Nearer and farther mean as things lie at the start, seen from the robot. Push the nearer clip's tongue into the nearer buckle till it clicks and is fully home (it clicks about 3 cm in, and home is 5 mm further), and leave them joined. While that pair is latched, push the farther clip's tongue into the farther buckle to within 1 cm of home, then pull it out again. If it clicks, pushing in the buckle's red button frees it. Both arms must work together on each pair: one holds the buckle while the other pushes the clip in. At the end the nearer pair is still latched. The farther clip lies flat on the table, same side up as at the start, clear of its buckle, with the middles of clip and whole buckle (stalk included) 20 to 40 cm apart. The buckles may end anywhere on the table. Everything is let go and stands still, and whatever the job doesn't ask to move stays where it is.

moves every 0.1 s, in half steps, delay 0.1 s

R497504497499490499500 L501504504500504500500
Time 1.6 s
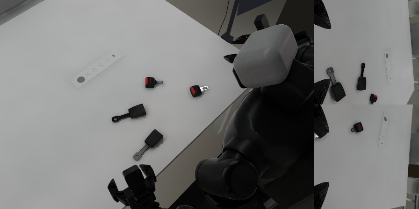C559 R572747469430560539550501587093e647735377 L471745335462558572588499547093e566706246

R494508494499480496500 L503506508500506500500
R493512496499472496500 L506512514499508499500e466478469
R491514494497466494500 L509512517499510499500e457472464
R494516494497466494500e547474558 L509516514496512499500
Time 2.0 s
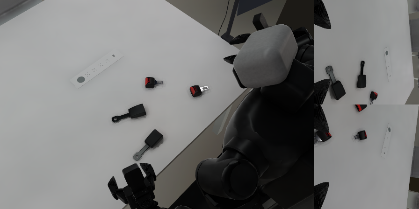C559 R571748467426562527535501594093e651733382 L472746338465558574590499543093e563705243

R493512496499466493500e543472559 L509516514496512499500
R496516496499466493500 L507514516497512500500
R491516494499466493500 L506514517499512499500e460486481
R490516493499466493500 L507514518499512499500e459486482
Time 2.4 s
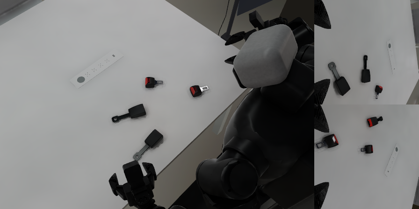C559 R569751466425565508511501599093e658728393 L473749341472560575593499536093e556702239

R490514493500464494500 L507516516497512500500
R490514493500464494500 L507514516497510500500
R490514493499466493500 L509512517499510499500
R489514492499466493495 L507512518499512499500
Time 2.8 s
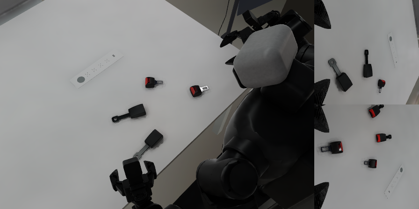C559 R567754465428569489486500599093e661724404 L475752344478561576596499529093e549701237

R489514492500464494495 L506514517499512499500
R490514493500464494500 L506512517499512501500
R490512493501466493500 L506512517499512501500e462492493
R490512493503466494500 L507512518499512499495e459492493
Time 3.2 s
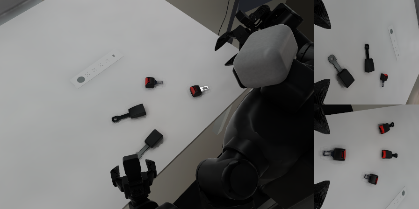C559 R565757463436572473461501592088e660719416 L476754347484562577598499521093e543701236

R489512492503464494500e493460561 L507514516497510500495
R490514493503464494500e491456564 L507514516497510500495
R493514496504466493500 L507514518497512500500
R490514493503466494500 L506512517497512500500
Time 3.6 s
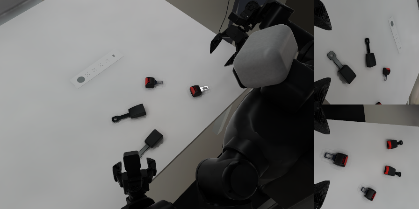C559 R564759461448575460439500579088e657712427 L478757350490564577599499513088e536701236

R489512494503464494500 L506512517500512500500
R492514500506466494500e468470550 L506512517500512500500
R492514500508466494500e469466548 L506514517497510500500
R493512496507466493500 L507512518497512500500
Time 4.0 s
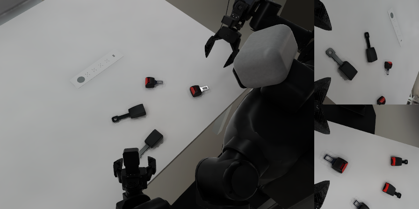C559 R562762460462579451421500562088e650709435 L479760354496564577600499505088e529701236

R490512493507466493500 L506514517497512500500
R489514497510466496500 L504514516497512500500
R489514500510464496500e456482530 L506512517499512501500
R490514499510466496500e459476533 L506512517499510501500
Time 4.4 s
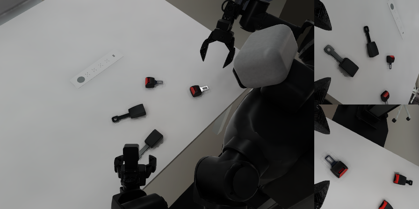C559 R560764458478583448408501540088e642708440 L480762357502566575600499497088e522701238

R490510499510466496500 L509514517499510499500
R490512496511464497495 L507514518499512499500
R489514497514466497495 L506514517499512501500
R490514499516466498495e468480519 L504512516499512501500
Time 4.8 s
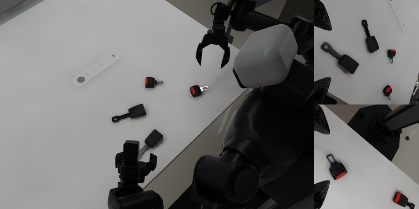C559 R558767457493587451401501516086e633705444 L482765360508566574599499490088e516701240

R490514499516466498500e470474521 L507512516497512500500
R496512499516464498500 L506514517497512500495
R493514499517464500500 L506514517499512501495
R491516497517466503500 L506514517499510501495
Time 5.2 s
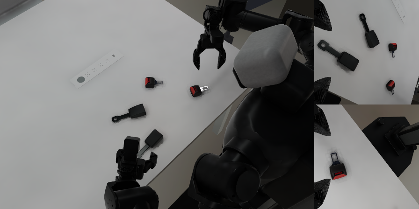C559 R557770457504592460400500490083e627702447 L483767363514568572598499482086e509701243

R491514497517466503500e483478514 L506514517497510500500
R490514499518466504500e486470517 L506512517497512500500
R493512501521464504500 L506512517499512501500
R493512499520464506500 L506514517499512501500
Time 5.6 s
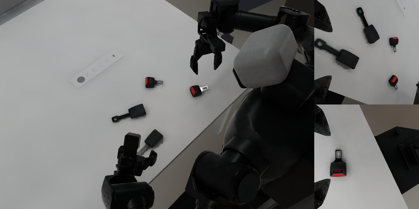C559 R554773456509596474406500467083e624700449 L484770367519569570597499475082e503702246

R491512497518464507500 L507514516499512501500
R490514496518464510500e499480510 L504514516499512501500
R490514496517464511500e504476513 L507514516497510500500
R494512500517464511500 L504514516497510500500
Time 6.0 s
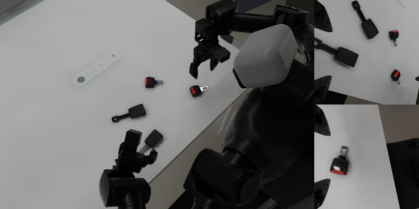C559 R552775455508599488417500444083e623698450 L486773370524569568594500467082e499702249

R493512499516464513500 L504512516499512501500
R491512497516464513500 L504514516499512501500
R491514497513466513500 L507514516499512501500
R491514494511466514495 L506514517499510501500
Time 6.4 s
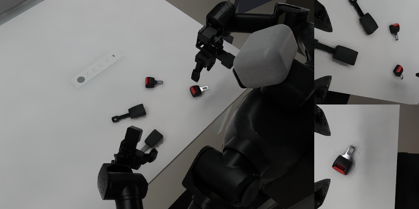C559 R550778455500600501435500424083e624697450 L487776373529571565591500459082e495704254

R493514496510466513495 L506514517499510501500
R491512494506464508495 L506514517500510500495
R490512496501466504500 L506512517500512500495
R489512497497466497500 L506514517499512501500
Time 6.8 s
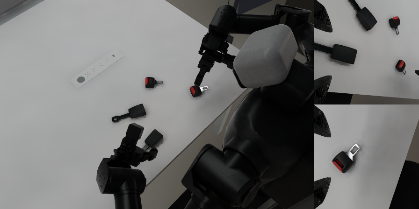C559 R549781453492600504456500410078e624698450 L488779375533572561588500453081e493706258

R490510501497466492500 L506514517499510501500
R487510502498468487500 L509514517500510500500
R489512500498466484500e429474506 L506514517500510500500
R489512500498466484500e427454512 L506514517499512501500
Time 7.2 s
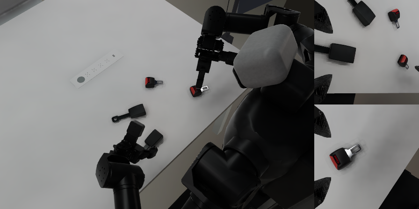C559 R547784451498600500480499402077e613697450 L489782378537572558584500446078e491709263

R493510507501464482500 L506514517499512501500
R494512506504464479500 L506514517499510501500
R494510506506466480500 L506516514499510501500
R499506507504478487500 L504508510500506500500
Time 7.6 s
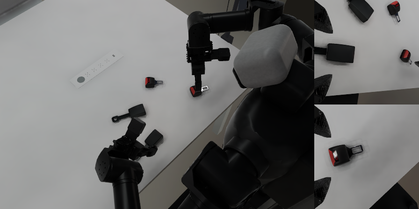C559 R545787450510599499504499400077e599689451 L490785381541574554580500439078e490712267

R500504508504482490500 L503508508500506500500
R499506504504480490500e462460496 L501508507500506500500
R496508501504478490500e455454495 L503510508500506500500
R504504507504484490500 L501508507
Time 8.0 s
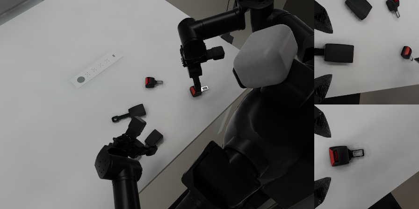C559 R544788450517598502518499402077e590684449 L491786382543574552577500436078e490714270

R503504511504484493500 L503508506500504500500
R499506507504484493500 L501508504499506501500
R499506504504484493500e466470489 L501508504
R499504501503490497500e476474493 L501504504
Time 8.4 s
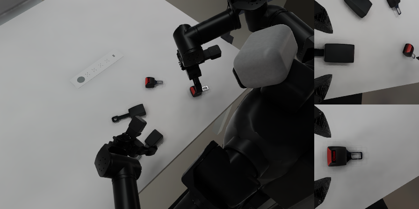C559 R544790450522597506529499404077e585679448 L491788383544574550575500434078e489715272

R507498510
R504498504
hold
hold
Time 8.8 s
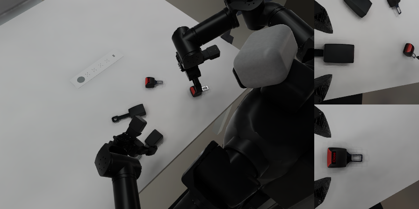C559 R544790451523597508532501405077e582676447 L491789383544575550575500433078e489715273

hold
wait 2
R500514500 L504512504500502500500
R497526500 L509526508
R499534501500502500500 L514532511
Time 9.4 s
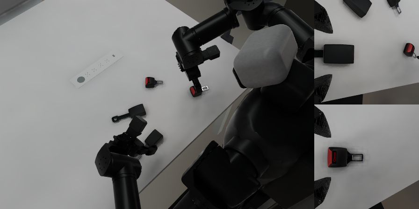C559 R544791451523597508532500405077e582677447 L491790384544575550574501433078e490716274

R501534504e486508489 L513530513499502499500
R506530506e486504492 L510524513
R509520506 L509520511
R501516507 L507516507
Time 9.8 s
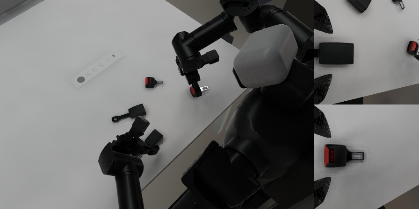C559 R545797451523597507531500405077e580679445 L494796386545575549573500432078e491719277

R500514503 L506512506
R504514501 L503510506
R503512506 L503510506
R500514506 L503510506
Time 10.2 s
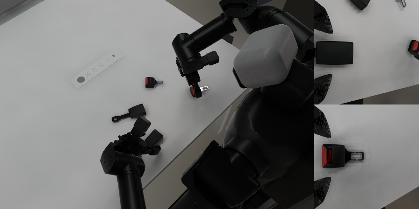C559 R545799451523597507531499405077e580680445 L495798387546575548573500432078e492720279

R501514504 L503510506
R501510504 L503506506
R500506506501500499460 L501504501501500501460
R500504506501500499460 L499500501501500501460
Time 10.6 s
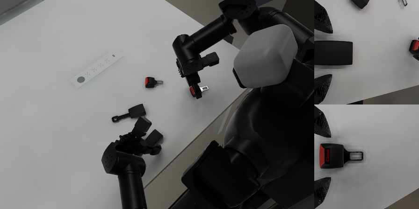C559 R545801451523597507530499405074e580681444 L496800388546575549573500432075e493721280

R500502503501500499460 L500500500500500500460
R501502504503500500460 L499502499500500500460
R501502504501498501460 L499502499500500500460
R500502500500498500460 L499502499500500500460
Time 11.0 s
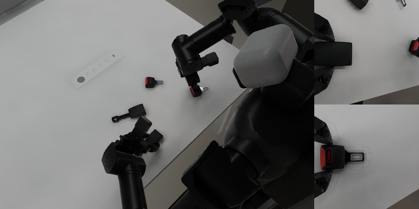C559 R545801451523597508530500405051e579681444 L496800388545574549573501432049e493721280

R500502500500500500460e494494497 L499500499500500500460
hold
hold
hold
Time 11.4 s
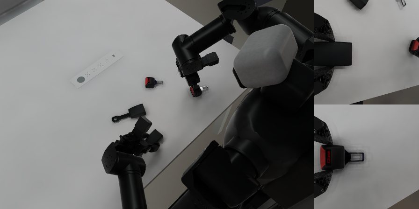C559 R545801452523597508531500405051e579680444 L496800388545574549573501432049e493721280

hold
R499496499497508509490 L501500499499498499490
R496490496496516516490 L500498500499496499490
R489486492493524524490 L500496500500494500490
R481484482492526528490 L500496500500494500490
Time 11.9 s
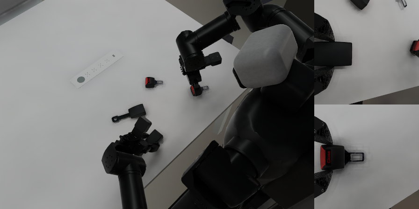C559 R545800452516599505524501403051e585680448 L495800388545574549574500433049e493721279

R481486482493526530490 L501494499500494500490
R480488480495526528490 L501492501500494500490
R480490478495528528490 L501490501501494499490
R480490478496528527490 L501488504503494500490
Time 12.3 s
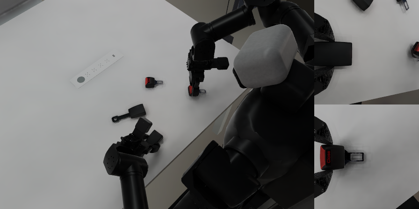C559 R540798449496600501505501400051e600680453 L495799387543575551577499436049e494721278

R483492480499526524490 L500490503501494501490
R481494479500526520490 L501488504501494499490
R483496478497526509490 L501488504501494499490
R483496478497526500490 L499488504501492501490
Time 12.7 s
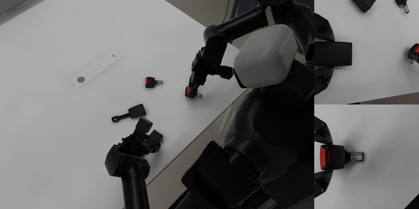C559 R537796446481598504486501401051e611683455 L495799387541575552579499439049e494721276

R477494483499528499490 L501488504503494500490
R477496483497528497490 L504488504501494499490
R480498483497526494490 L500490503500494500490
R477498483497526494490 L501488504503494500490
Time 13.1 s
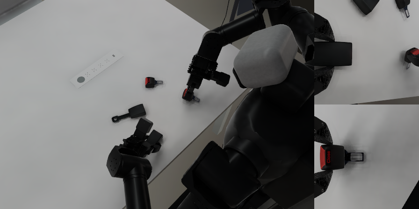C559 R534796443484599506467501406051e609686454 L495798387538575554582499443049e495721274

R479498482496528496490 L503488503503494500490
R480498483494528494490 L503490500500494500490
R480498483496526493490 L503488503501494499490
R477498483496526493490 L501488504503494500490
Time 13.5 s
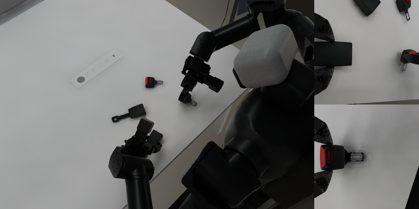C559 R530796440489599507449500414051e605689452 L496797387536575556584499446049e496721273

R479498482493526493490 L501490501501494501490
R480500483493528493490 L503490500501494501490
R480498483494528494490e483522486 L503490500501494499490
R480500480493526493490 L503492500501494499490
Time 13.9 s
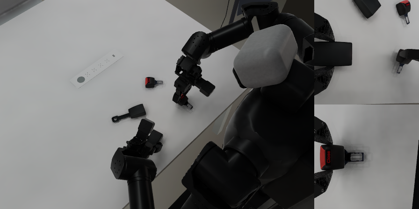C559 R526796437496600505434501425051e600692450 L496796386533575557587500450049e498721271

R479500479491526494490 L501492501503494500490
R479500482491528494490 L504492501503494500490
R481500482491528494490 L503494500500494500490
R480500480491528494490 L503494500500494500490
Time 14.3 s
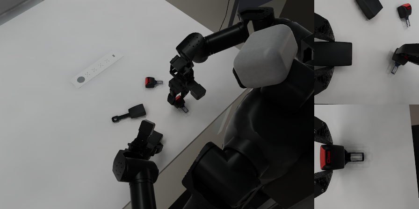C559 R523796434500600500421501439051e597695447 L496796385531575559589500454049e499721269

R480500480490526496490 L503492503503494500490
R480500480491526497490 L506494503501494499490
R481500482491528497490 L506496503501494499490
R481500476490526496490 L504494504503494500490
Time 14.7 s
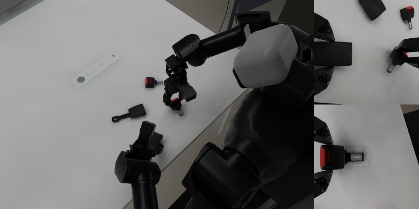C559 R519796431503600495411500455048e594698445 L496796384528575560590500457049e500721268

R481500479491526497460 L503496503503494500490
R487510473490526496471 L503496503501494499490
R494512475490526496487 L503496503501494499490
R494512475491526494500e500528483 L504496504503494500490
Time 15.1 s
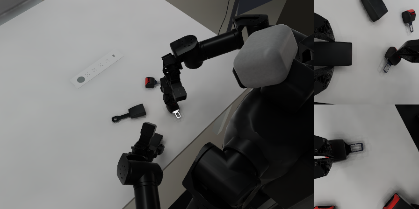C559 R513795428501599489404498473001e592700443 L496797384526575561592500461049e502722267

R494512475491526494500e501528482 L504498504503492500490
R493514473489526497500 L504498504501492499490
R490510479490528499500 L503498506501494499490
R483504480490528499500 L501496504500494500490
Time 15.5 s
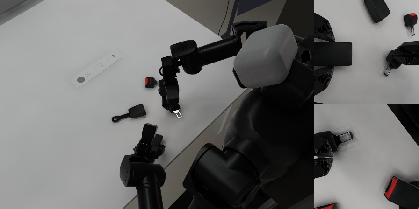C559 R512797424501599484400500492000e592705440 L497798383523575562594500466049e504722266

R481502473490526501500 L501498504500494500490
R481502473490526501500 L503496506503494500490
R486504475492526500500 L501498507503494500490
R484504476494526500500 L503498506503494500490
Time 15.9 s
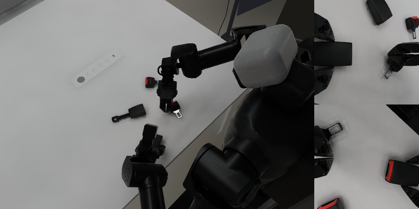C559 R509798421497598479401500512000e592707438 L497799383520575563595500469049e506723266

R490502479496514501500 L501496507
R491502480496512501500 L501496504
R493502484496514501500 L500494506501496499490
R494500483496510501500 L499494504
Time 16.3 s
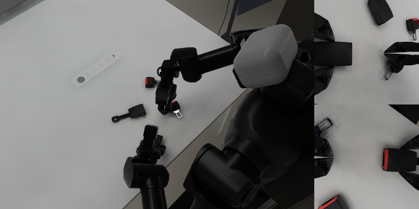C559 R507799419494597478403500524000e592710436 L497799383519575564596500472049e507724265

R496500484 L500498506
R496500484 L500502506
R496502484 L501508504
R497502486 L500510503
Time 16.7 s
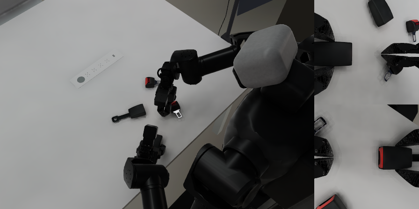C559 R506800417493597478404499527000e592711435 L497800384518574565596500473049e508724266

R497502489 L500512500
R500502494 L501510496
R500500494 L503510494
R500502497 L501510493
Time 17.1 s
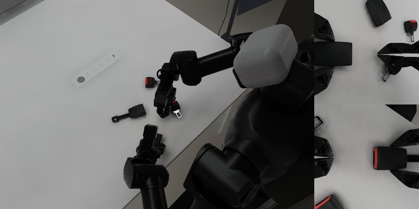C559 R505800415493597477404499527000e592711435 L497800385518573565596500472049e508724266

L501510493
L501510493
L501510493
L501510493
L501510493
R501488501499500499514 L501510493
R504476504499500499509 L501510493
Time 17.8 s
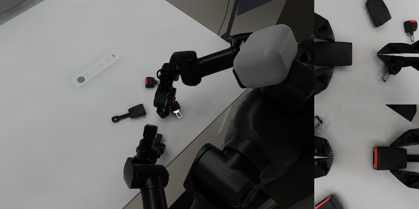C559 R506800415493597477404500527001e592711435 L497800385518573566596500472049e508724266

R507466513500490500517 L501510493
R509460523501480501512 L501510493
R510464530501470501521 L501510493
R514468531501464501515 L501510493
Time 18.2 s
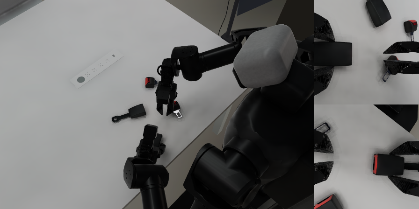C559 R508794417496597476401500516018e593708438 L497800385518573566596500472049e508724266

R520474539501464499522 L501510493
R522478541501464499515 L501510493
R520482542503466500522 L501510493
R522486541503468500515 L501510493
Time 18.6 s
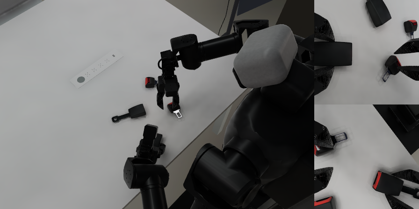C559 R512790422503597475401500488041e592703441 L497800385518573566596500472049e508724266

R514492528501480499510 L501510493
R512494525500484500515 L501510493
R511496523500482500513 L501510493
R510496524503484500510 L501510493
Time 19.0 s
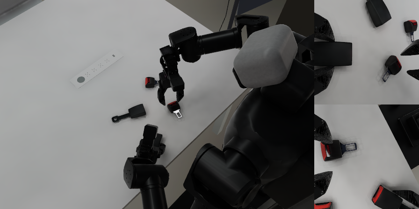C559 R515788427507597476404500472059e591700443 L497800385518573566596500472049e508724266

R507496518503486500500 L501510493
R504496513503490500500 L501510493
R504500516503492500508 L501510493
R506502514500490500508 L501510493
